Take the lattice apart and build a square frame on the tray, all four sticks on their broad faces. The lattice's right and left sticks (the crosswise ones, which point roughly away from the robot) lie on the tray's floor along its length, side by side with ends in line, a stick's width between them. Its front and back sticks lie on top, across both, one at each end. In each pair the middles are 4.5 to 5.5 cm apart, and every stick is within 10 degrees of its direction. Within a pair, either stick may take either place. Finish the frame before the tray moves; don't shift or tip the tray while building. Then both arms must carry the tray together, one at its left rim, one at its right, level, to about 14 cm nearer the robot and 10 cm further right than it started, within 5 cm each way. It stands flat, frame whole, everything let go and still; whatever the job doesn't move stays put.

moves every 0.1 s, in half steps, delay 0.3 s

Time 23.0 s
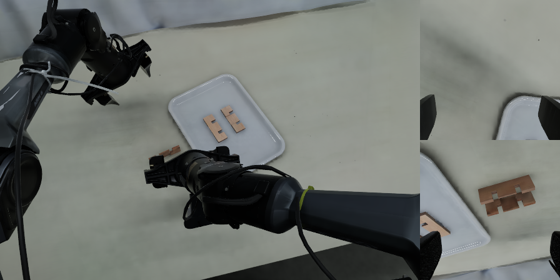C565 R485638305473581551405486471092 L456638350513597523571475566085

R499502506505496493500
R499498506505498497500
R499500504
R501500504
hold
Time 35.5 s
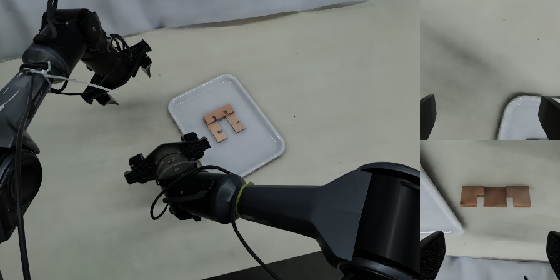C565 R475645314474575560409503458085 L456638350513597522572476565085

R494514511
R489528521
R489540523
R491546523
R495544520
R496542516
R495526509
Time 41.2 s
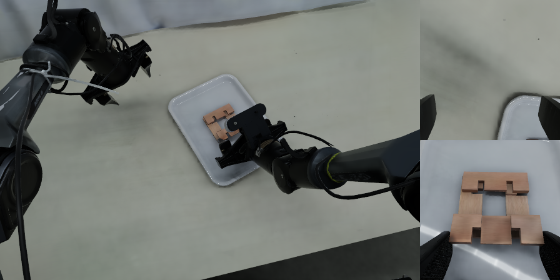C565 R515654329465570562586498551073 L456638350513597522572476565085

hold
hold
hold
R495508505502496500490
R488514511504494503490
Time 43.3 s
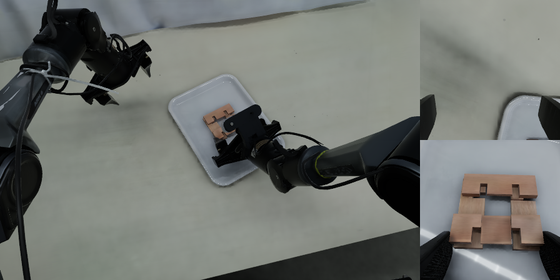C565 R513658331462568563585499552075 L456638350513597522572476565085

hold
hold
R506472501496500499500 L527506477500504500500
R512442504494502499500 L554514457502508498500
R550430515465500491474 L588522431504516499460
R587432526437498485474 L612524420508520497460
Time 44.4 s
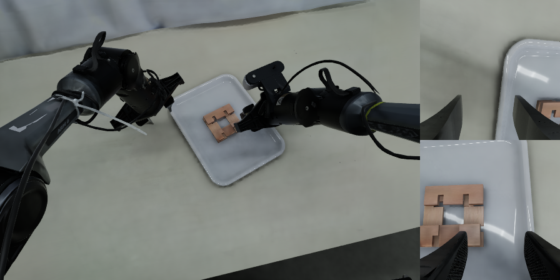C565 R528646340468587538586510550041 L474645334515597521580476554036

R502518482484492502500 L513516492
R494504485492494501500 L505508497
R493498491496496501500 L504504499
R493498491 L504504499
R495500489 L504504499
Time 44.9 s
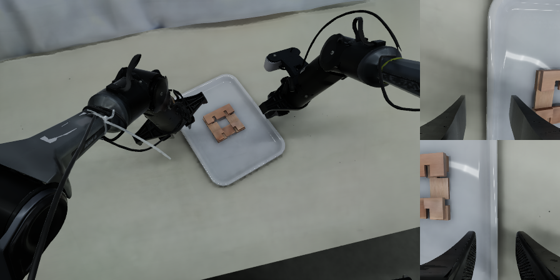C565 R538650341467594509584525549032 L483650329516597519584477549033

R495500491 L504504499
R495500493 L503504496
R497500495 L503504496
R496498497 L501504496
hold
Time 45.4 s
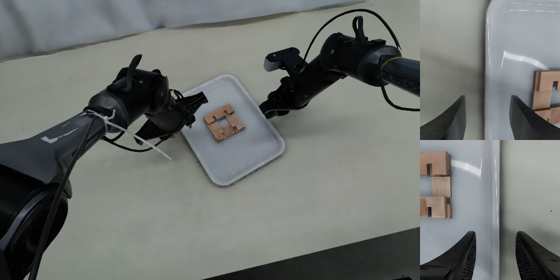C565 R537650341467594507583525549032 L484650329516597520584476549033

hold
hold
hold
R496514501 L505516505
R494528501 L509532509
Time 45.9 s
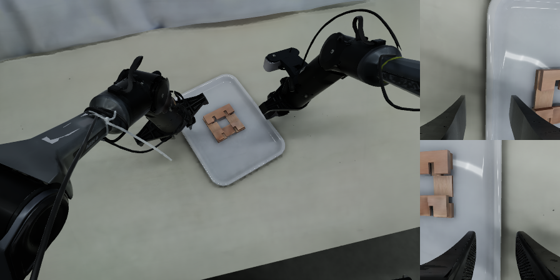C565 R537650340467594507583526549032 L484650329516597520584476549033

R492540503 L513542512
R487544504 L512542514
R487540504 L512528516
R490536503500502500500 L510518515
R492528503 L508504515
R493524505 L506498513
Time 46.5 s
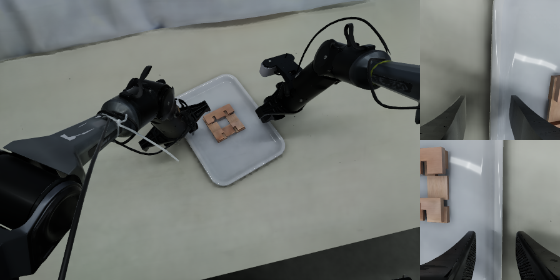C565 R536655340466594506583527549032 L485658329515597518584478550033

R497516504 L505498509
R497508504 L505498507
R499504504 L503498506
R499506504 L503498505
R499506504
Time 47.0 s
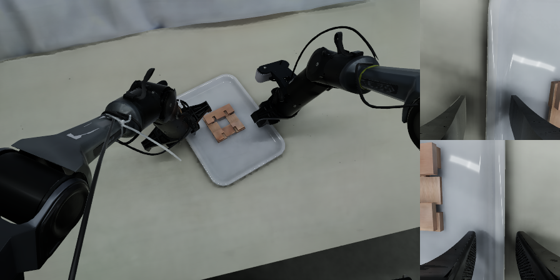C565 R534660340466594505583527549032 L485660330516597519584477550033

R499504504
R500504502
R500504502
R502504500
R502504500500500500468 L500500500500500498468
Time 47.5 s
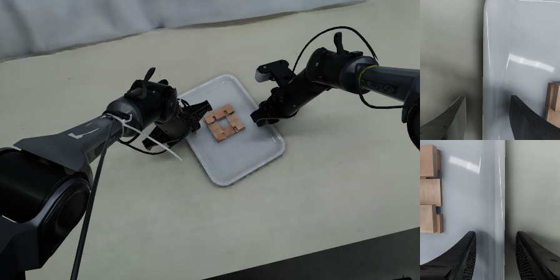C565 R534660341466594506583527549032 L486660331516597519584476550033

R502504500500500500468 L500500500500500498468
R500502498500500500483 L500500500500500500483
R502500498500500500488 L498500500500500500488
R502500498500500500488 L498500500500500500488
R502500498500500500488 L498500500500500500488
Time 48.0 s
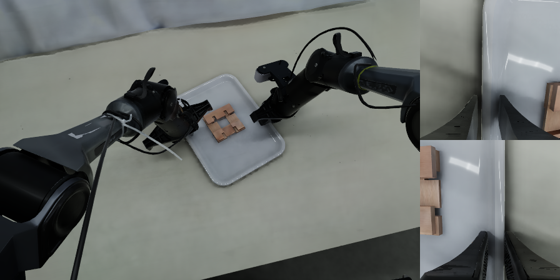C565 R534660341466594506583527549013 L486660331517597520583476550013

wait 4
R500490498 L498490500
R500480498 L500478500
R510464489 L510464489
R519450478 L517450478
R536446460 L538446459
R550450446 L553448441
R561462436 L564462430
R564472430 L565470426
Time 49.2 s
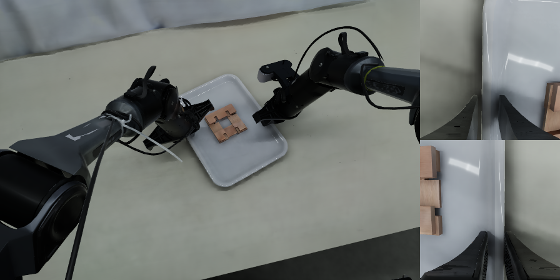C565 R536657338466594506583527548013 L488657329517597519584476549013

R562482430 L564480428
R562488434 L564486430
R559496435 L564496432
R559502435 L562502432
R552510443 L555512441
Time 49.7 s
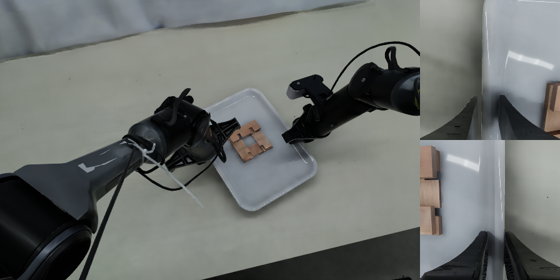C565 R549653323466594505583528548013 L501652314517597518583476550013

R545516452 L547518448
R528518474 L528520470
R514518488 L518522486
R504512501 L508518499
R499512504 L502516500
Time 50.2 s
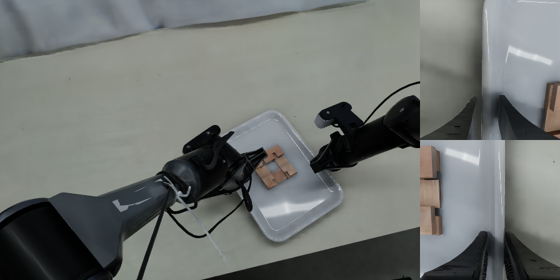C565 R561656310466594505583528548013 L513655300516597518583477550013

R497510504 L500514500
R497510504 L500512498
R497504504 L500508498
R497500504
R497498504
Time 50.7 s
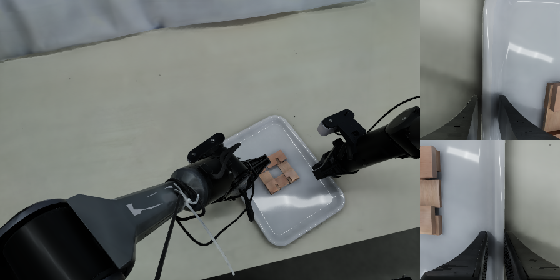C565 R562660309466594507583527548013 L515659300517597520583475549013

R497498504
R496498501
R496498501
R497498504
R499498504
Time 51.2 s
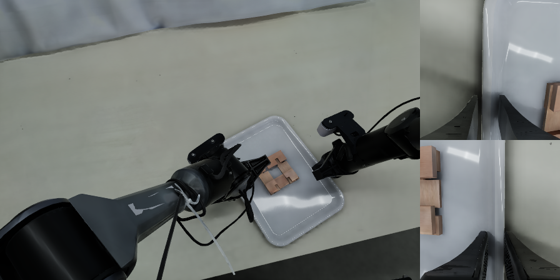C565 R562660309466594507583527548013 L515660300517597520583475549013

hold
hold
hold
hold
hold
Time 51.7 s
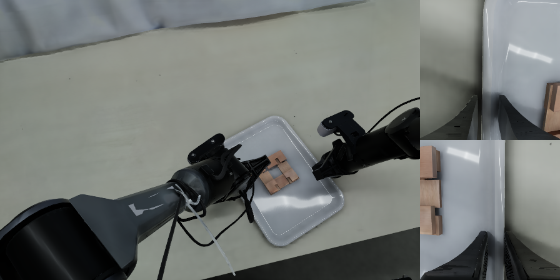C565 R562660309465594507583527548013 L515660300516597520583476550013

hold
R498498500500500500524 L500500498500500500524
R500498500500500500524 L498500498500500500524
R500500500500502500517 L498500500500502502517
L494502499
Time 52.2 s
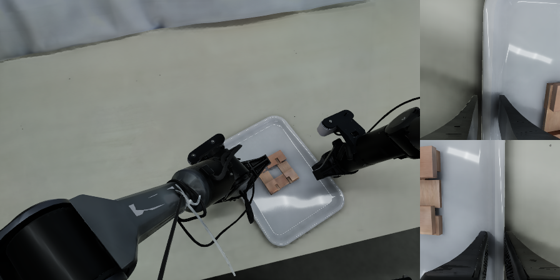C565 R562660309465594507583527549016 L515660300516597520583475550016

R502502498 L494502499
R502502498 L494502499
R502502498 L494502499
R507486495 L492484497
R513470494 L491468493
R523450495 L484446488
R527436496 L484426488
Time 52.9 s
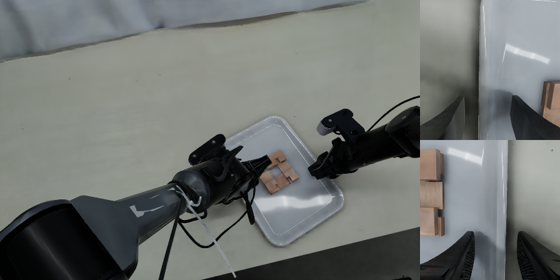C565 R562660310465593507582527550035 L515659299517596521583475550035

R543420514498498500540 L465410479503500496540
R556410530498498500540 L447402473503500496540
R556420532498498500540 L447414473503500496540
R547434525498500500530 L455428478503498496530
R527460510498500500516 L476454487501498496517
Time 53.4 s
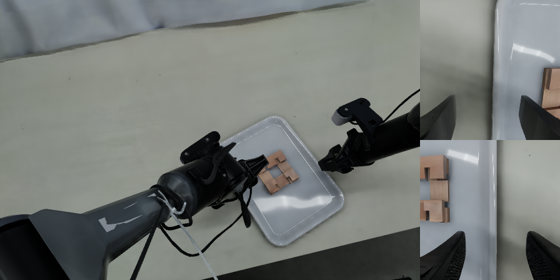C565 R566651310465593508583527549050 L511651296515597519584477550050

R514478502498500500505 L491472495501498496505
R506488497 L498484500
R504490499 L502486500501498494500
R504490499 L502486502503498494500
R504490501 L502486502503498494500
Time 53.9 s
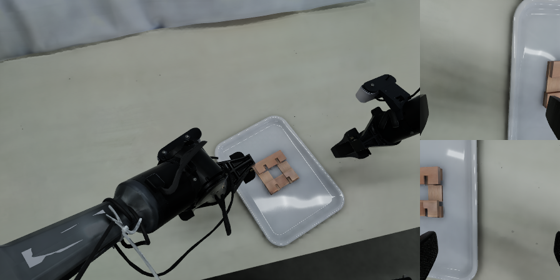C565 R574640316465593507583527549099 L503640292514597520584478549099

R504492501 L504488503
R502496500 L504492503
L504496503
hold
hold
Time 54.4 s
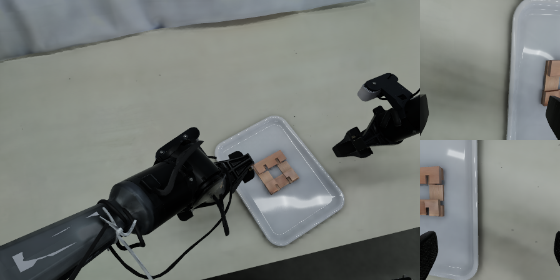C565 R574639315465593507583527549099 L503638292515597520584477549099

hold
hold
hold
hold
hold
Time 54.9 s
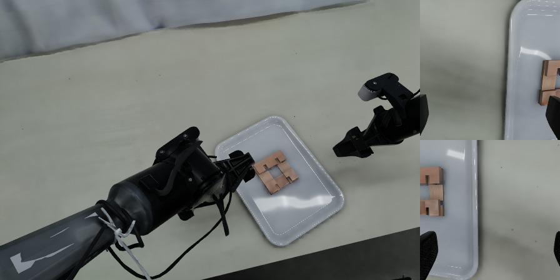C565 R574639315465593507583527549099 L503638292516597521584476549099

hold
hold
hold
hold
hold
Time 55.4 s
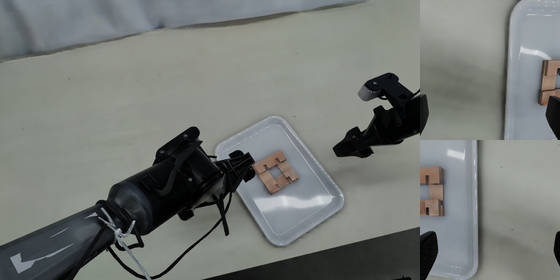C565 R574639315465593507583527549099 L503638292516597521584476549099

hold
hold
hold
hold
hold
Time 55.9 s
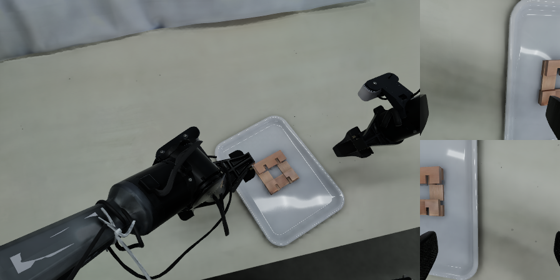C565 R574639315465593507583527549099 L503638292516597521584476549099

done
